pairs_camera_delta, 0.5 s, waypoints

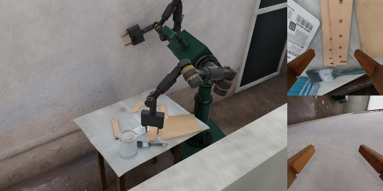R -148 -425 2138, -88 47 -7, -33 -71 -62, 72. L 54 230 1762, -1 82 57, 98 13 -17, 66. Camera 1224, 0 -83 -56

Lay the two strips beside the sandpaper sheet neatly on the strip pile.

R: rotation rx=+0.1 ry=+0.0 rz=+0.0 | L: position x=-1 y=+22 z=+13 rotation rx=+0.0 ry=+0.6 rz=-0.2 grip=-1
